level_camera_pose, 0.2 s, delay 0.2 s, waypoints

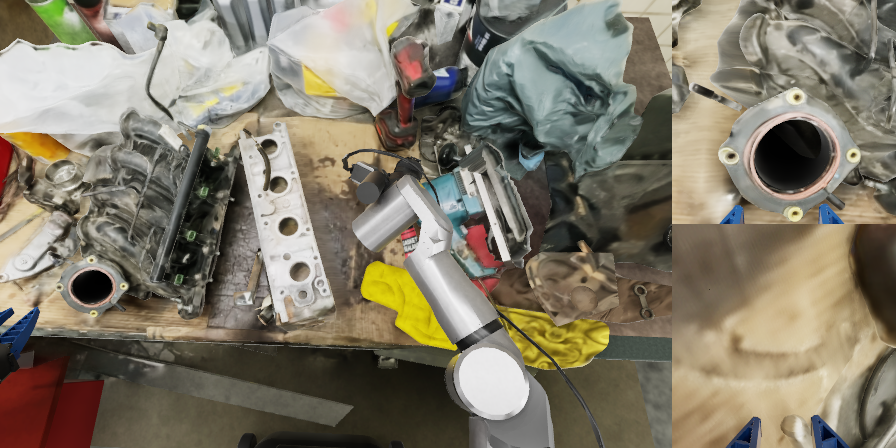R 160 733 385, 24 76 61, 30 -65 70, 21. L -423 492 55, -1 70 71, 100 0 2, 30. Camera 756, 0 94 35, 100 0 0
R540683346524576561530435570021 L394623264499570571600500502030

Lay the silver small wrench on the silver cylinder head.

R541684346524576561530435570021 L394623264499571571600500502030
